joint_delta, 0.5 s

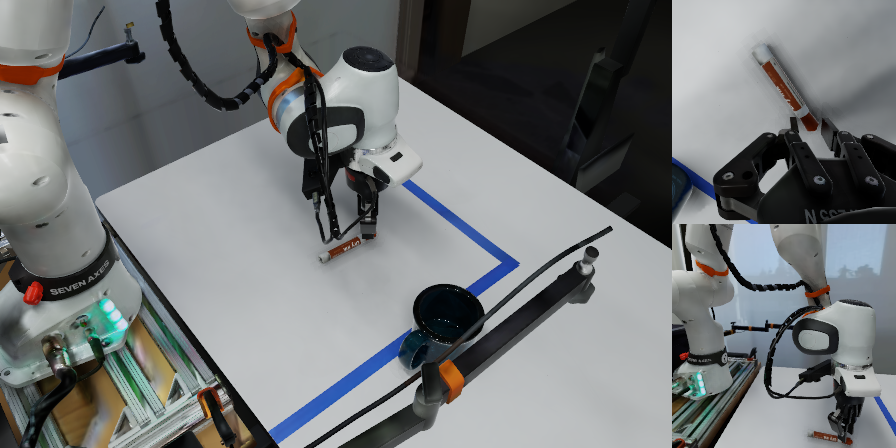R joints -12 23 -1 -144 3 170 23, 452 -110 38, 5 -1 -100, 64 77 3, 34. Camera -35 -633 804, 42 54 -73, 78 -62 0

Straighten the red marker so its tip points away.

R627501403512646462944469
